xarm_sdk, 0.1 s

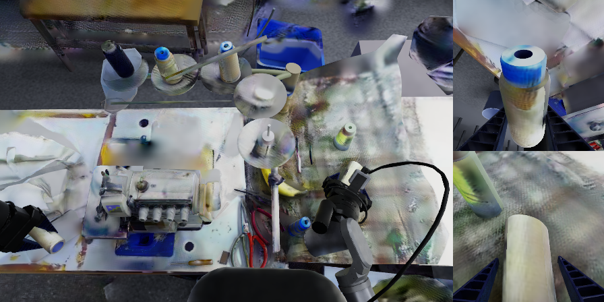R 406 -343 27, 70 -44 -56, -53 -85 0, 76. L 215 524 114, -14 -24 -96, 84 -55 1, 44. Camera 150 -1 938, 36 5 -93, 2 -100 -4
right.set_servo_cartesian([406.4, -343.2, 26.9, -180.0, -55.8, -31.9])
right.set_gripper_position(626)
left.set_servo_cartesian([214.9, 523.9, 113.5, 179.3, 16.1, 56.6])
left.set_gripper_position(361)

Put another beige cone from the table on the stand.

right.set_servo_cartesian([415.0, -350.1, 20.9, -180.0, -55.9, -31.9])
right.set_gripper_position(549)
left.set_servo_cartesian([241.4, 510.5, 167.3, 177.6, 14.2, 50.2])
left.set_gripper_position(0)
